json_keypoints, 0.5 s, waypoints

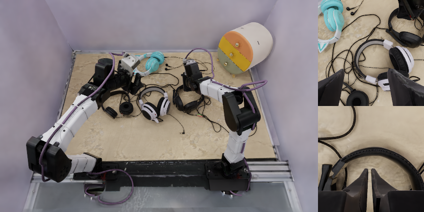R 447 -146 57, 66 9 -75, 15 -99 1, 5. L 348 109 255, 64 -63 -43, -70 -71 0, 64. Camera -161 15 954, 48 0 -88, -1 -100 0
{"right": {"points": [368.1, -157.1, 147.2, 445.1, -133.7, 57.3, 448.9, -158.7, 57.5]}, "left": {"points": [271.1, 185.0, 306.8, 318.7, 79.3, 254.7, 377.3, 138.8, 254.5]}}

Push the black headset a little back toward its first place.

{"right": {"points": [400.6, -151.4, 127.0, 476.9, -127.4, 36.6, 480.7, -151.9, 36.8]}, "left": {"points": [271.2, 185.0, 306.7, 318.8, 79.4, 254.6, 377.3, 138.7, 254.4]}}
